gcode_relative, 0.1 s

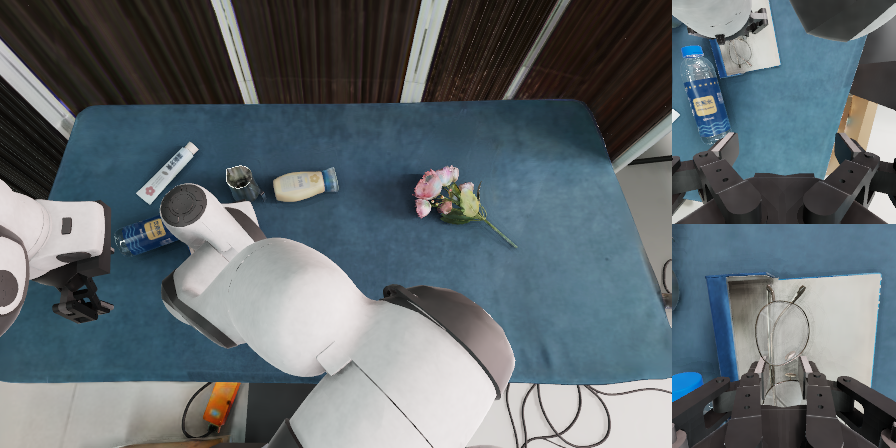R 506 224 33, 15 7 -99, -93 -33 -16, 27. L 368 337 274, 1 -1 -100, -98 -21 -1, 85. Camera 205 -24 867, 40 0 -92, 0 -100 0

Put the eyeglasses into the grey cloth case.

T1 G91 G1 X0.0 Y0.0 Z0.0 A0.0 B0.0 C0.0 S0.0
